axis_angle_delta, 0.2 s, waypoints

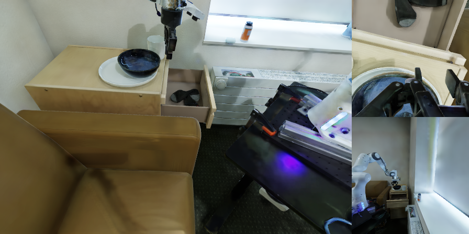R 586 172 156, 1 6 -100, -83 56 3, 39. Camera 103 627 484, 46 -51 -72, -70 -72 6

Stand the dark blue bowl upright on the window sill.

position: 1.0 7.6 1.7; rotation: -0.39 -0.54 -0.74 10.8
